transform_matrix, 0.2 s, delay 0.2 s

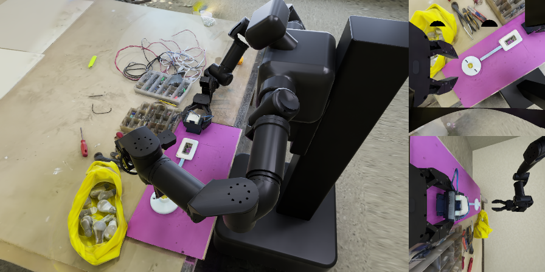R 326 -6 53, -1 97 -25, 100 1 0, 87. L 330 403 169, 0 0 -100, -83 55 0, 62. Camera 30 816 995, 19 -63 -75, -96 -29 0
right matrix: -0.002 1.000 -0.009 0.326 0.248 0.009 0.969 -0.006 0.969 0.000 -0.248 0.053; gripper: 0.087
left matrix: -0.555 -0.832 -0.001 0.330 -0.832 0.555 -0.005 0.403 0.005 -0.002 -1.000 0.169; gripper: 0.062

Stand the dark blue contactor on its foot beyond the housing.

right matrix: -0.003 1.000 -0.009 0.326 0.246 0.010 0.969 -0.006 0.969 0.001 -0.246 0.053; gripper: 0.107
left matrix: -0.554 -0.832 0.000 0.331 -0.832 0.554 -0.006 0.403 0.005 -0.004 -1.000 0.169
